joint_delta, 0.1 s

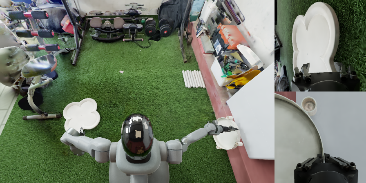R joints -44 72 93 65 -94 -25 -10, 253 -929 323, 5 -98 -21, 1 -21 98, 5. L joints 26 -28 107 -63 -42 -8 -62, 283 639 74, 80 28 -53, -50 -18 -84, 65. Camera -93 -9 1641, 49 2 -87, 2 -100 -1

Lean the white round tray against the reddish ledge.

R510505514490494508511496 L500500500500500500500501
